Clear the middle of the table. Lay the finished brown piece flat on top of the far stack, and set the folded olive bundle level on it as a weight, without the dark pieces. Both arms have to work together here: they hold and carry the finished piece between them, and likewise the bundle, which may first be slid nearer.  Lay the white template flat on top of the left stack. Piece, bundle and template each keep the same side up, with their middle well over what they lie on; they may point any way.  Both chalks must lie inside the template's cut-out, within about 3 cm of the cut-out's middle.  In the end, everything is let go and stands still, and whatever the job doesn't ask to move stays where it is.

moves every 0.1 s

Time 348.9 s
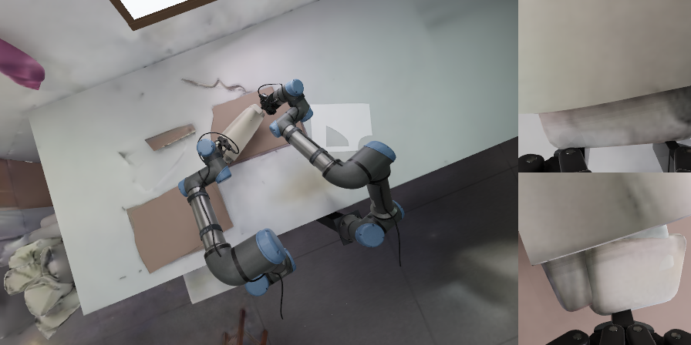C585 R501793368451587504442464573000 L442793294500600499572500430048

R505503508 L511505517
R505503508 L511505516
R505503508500500501500 L511506516501502500500
R505503508 L512505516
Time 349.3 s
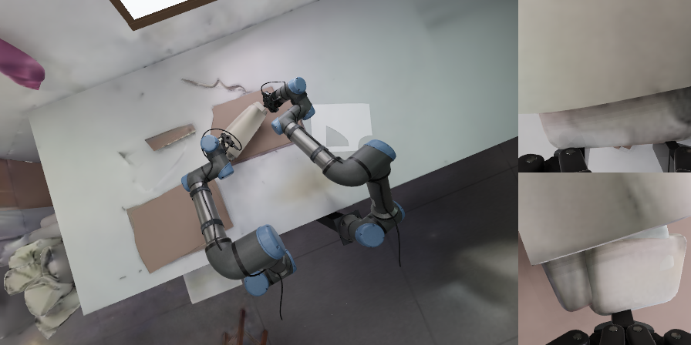C585 R506795373451587505443464573000 L445795299499600499571500430048

R504503507 L511505515
R504503508 L512505515
R504504508499500501500 L511505515500501499500
R505503508 L512505516
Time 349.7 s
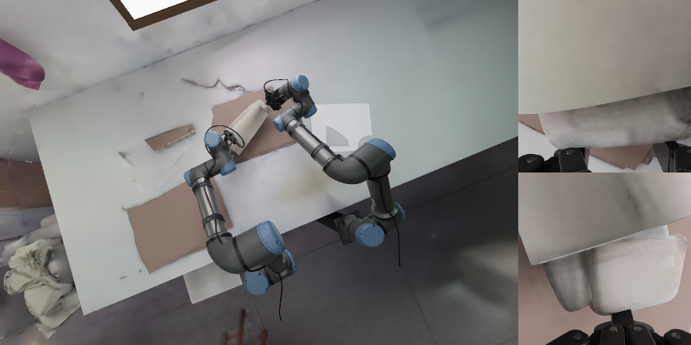C585 R509798377451587505443464574000 L448797304499600499570500429048

R505503508 L511505516501502499500
R505503508500500501500 L512506515
R505504508 L512505516
R505504508 L512505516
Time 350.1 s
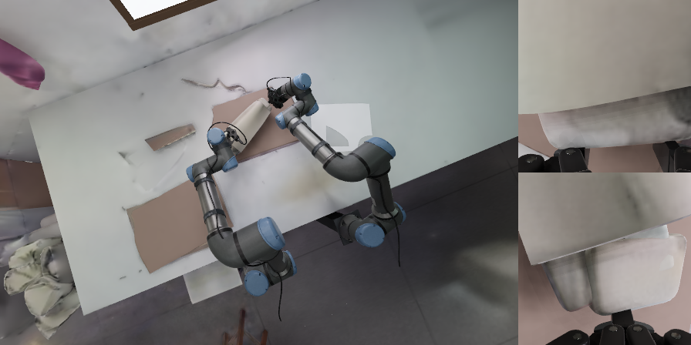C585 R513800380451587506444464575000 L451800308500600500570500428048

R504503508500500501500 L512504515
R500501504 L509503510
R499502502 L508504508500501500500
R499504502 L507506508
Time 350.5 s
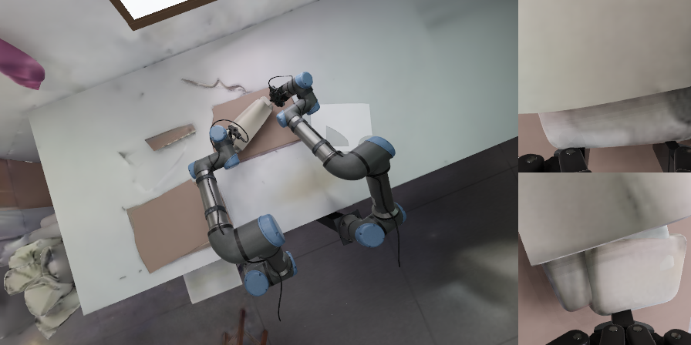C585 R515802383452587506444464575000 L453801311499600499569500428048

R500505502 L508507509
R498504502 L507506508
R498503501 L507505507501501499500
R497503501500500502500 L506505507
